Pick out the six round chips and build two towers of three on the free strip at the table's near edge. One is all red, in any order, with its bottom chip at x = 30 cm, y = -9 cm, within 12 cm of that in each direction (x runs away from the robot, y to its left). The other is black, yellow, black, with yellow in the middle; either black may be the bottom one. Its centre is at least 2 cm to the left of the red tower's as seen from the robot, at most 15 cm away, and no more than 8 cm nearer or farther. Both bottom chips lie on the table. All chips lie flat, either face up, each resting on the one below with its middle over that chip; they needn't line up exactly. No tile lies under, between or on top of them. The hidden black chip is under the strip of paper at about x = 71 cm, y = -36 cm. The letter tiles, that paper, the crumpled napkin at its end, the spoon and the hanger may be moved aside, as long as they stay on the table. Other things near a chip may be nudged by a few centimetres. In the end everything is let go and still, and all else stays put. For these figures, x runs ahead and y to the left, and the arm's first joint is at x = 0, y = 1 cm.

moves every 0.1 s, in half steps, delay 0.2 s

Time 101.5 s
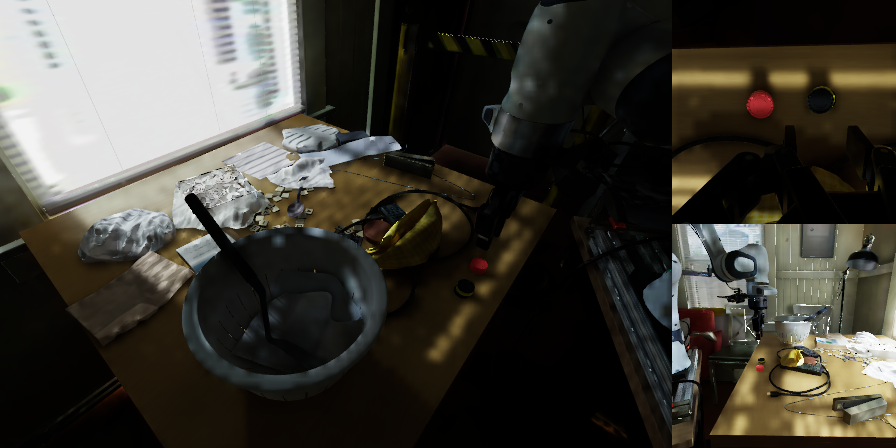C541 R565602354501600500432501427041e649456344

hold
hold
hold
hold
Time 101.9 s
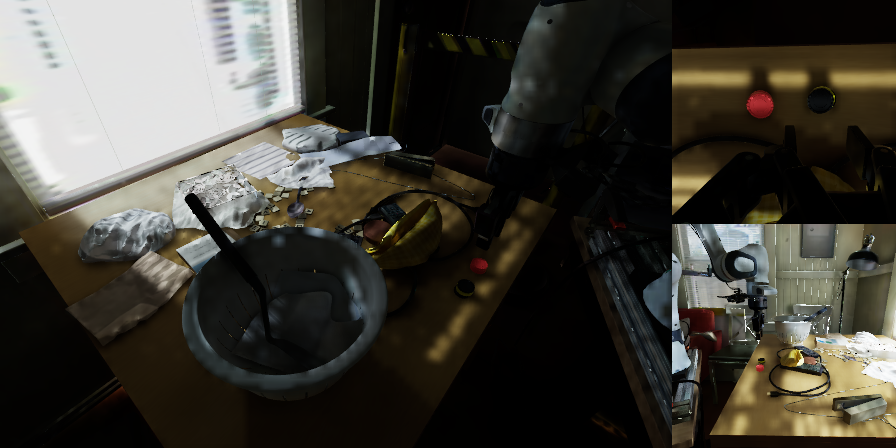C541 R565602354501600500432501427041e649456344

hold
hold
hold
hold
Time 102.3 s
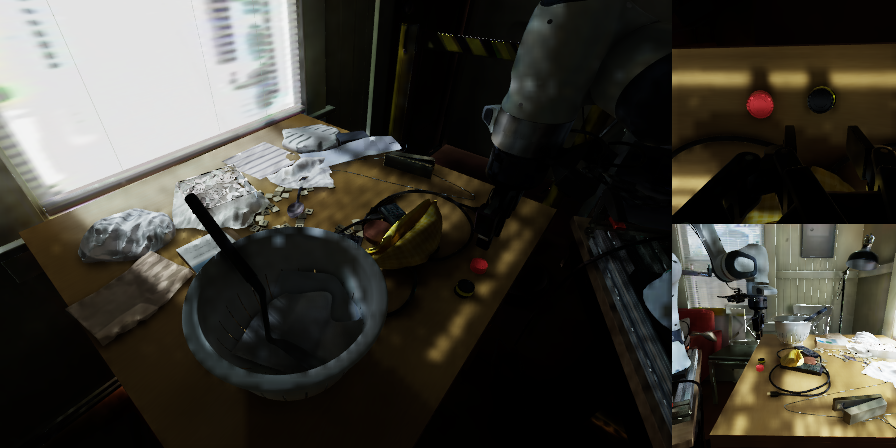C541 R565602354501600500432501427041e649456344

done
